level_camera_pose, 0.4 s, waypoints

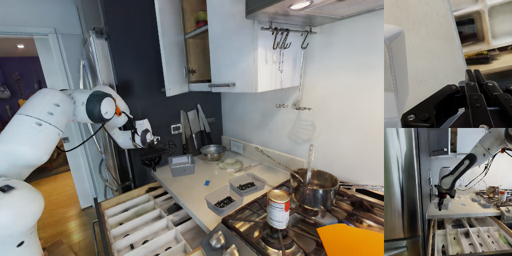R -283 522 1073, 6 98 18, -96 10 -27, 5. Camera 580, -2 25 97, 100 9 0
R429630518506598518404510473005

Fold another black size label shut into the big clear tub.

R455615529514591538403506521000
